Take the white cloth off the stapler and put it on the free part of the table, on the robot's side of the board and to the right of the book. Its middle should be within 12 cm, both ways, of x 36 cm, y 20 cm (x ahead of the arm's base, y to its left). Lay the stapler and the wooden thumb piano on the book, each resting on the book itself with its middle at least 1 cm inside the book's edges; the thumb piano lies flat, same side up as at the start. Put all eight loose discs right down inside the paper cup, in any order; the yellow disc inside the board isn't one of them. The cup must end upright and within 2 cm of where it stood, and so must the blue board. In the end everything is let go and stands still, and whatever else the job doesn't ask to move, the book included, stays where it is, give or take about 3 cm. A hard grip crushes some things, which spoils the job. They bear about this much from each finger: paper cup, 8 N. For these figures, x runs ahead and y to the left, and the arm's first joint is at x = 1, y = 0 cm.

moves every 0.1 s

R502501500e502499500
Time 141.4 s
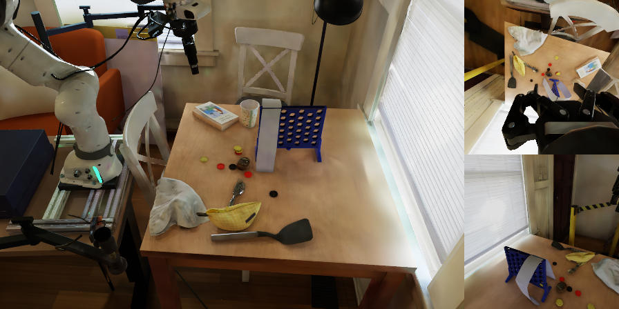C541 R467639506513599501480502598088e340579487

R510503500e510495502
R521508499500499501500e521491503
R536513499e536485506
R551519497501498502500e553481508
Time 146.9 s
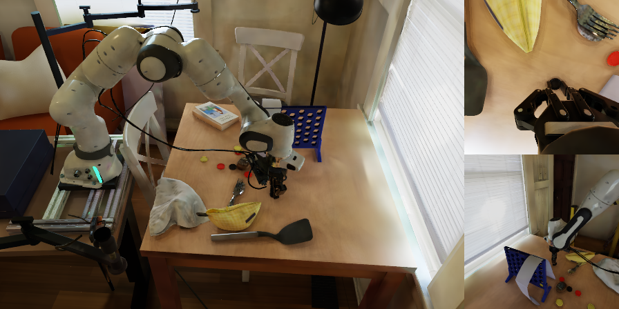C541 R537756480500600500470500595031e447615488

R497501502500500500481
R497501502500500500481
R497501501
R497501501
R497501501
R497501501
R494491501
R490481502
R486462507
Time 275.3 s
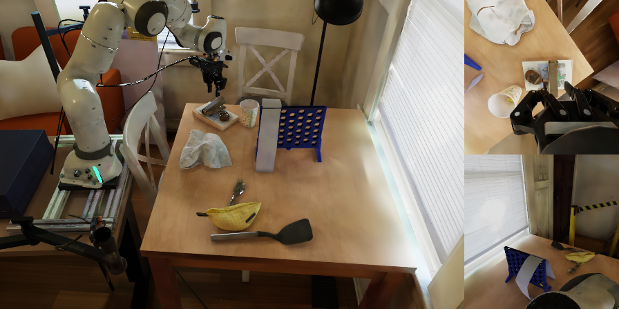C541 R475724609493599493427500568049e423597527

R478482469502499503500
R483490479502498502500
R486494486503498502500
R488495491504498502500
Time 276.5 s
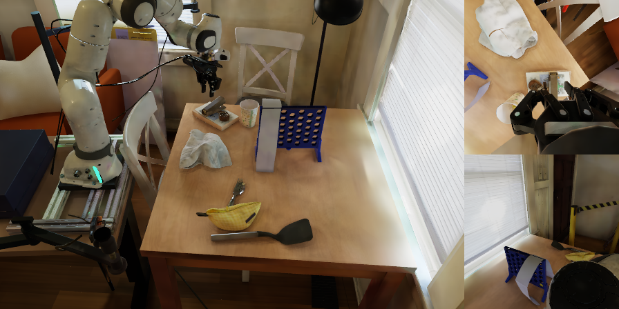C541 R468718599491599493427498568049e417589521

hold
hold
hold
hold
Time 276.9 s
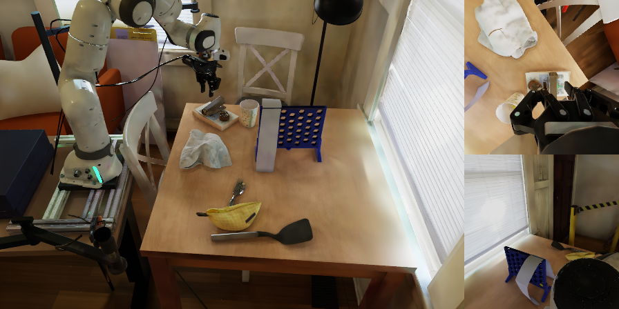C541 R468718599491599494426497567049e416588520

hold
hold
hold
hold
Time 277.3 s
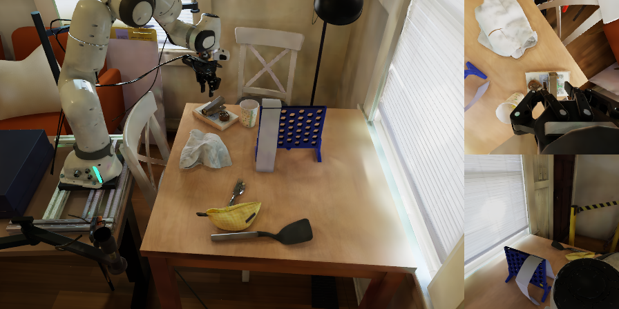C541 R468718599491599494426497567049e416588520

hold
hold
hold
hold
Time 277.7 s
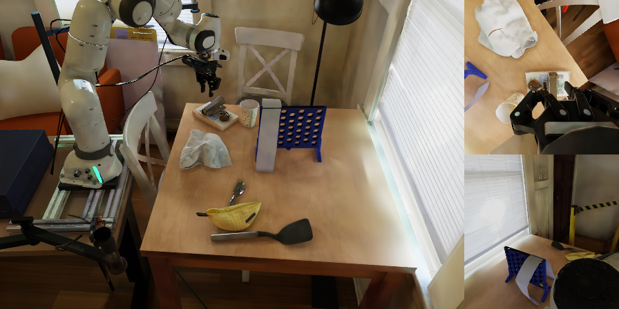C541 R468718599491599494426497567049e416588520

hold
hold
hold
hold
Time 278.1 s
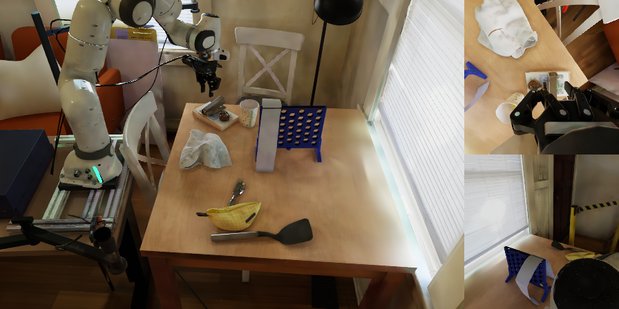C541 R468718599491599494426497567049e416588520

done
